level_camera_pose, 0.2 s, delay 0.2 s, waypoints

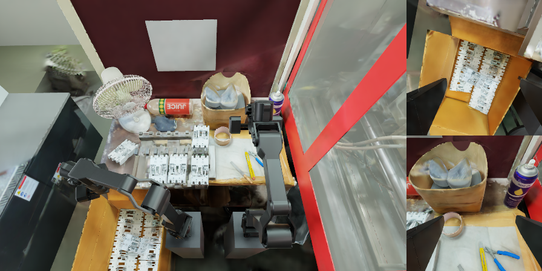R 171 699 507, -1 64 77, 100 1 0, 86. L -394 854 272, -5 100 5, 96 3 27, 86. Camera 978, -2 85 53, 100 2 0
R543675377499564577600501500086 L402714318495600505596503527086

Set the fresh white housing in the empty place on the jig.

L395716347500600501599500489086
